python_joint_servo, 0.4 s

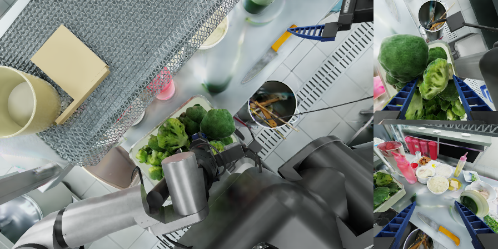R joints 44 -58 -68 -96 56 -83 27, 234 -509 289, 70 40 -59, 49 -87 0, 102. L joints -98 28 -80 -126 -95 -65 -97, 128 -97 143, -15 -27 -95, -91 40 3, 86. Camera 255 -118 752, -2 1 -100, -74 -67 1
right.servo_j([0.765, -1.004, -1.178, -1.668, 0.974, -1.442, 0.476])
right.gripper.move(0.102)
left.servo_j([-1.710, 0.481, -1.390, -2.202, -1.663, -1.128, -1.702])
left.gripper.move(0.086)

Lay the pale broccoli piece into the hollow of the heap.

left.servo_j([-1.709, 0.477, -1.387, -2.199, -1.661, -1.130, -1.689])
left.gripper.move(0.079)
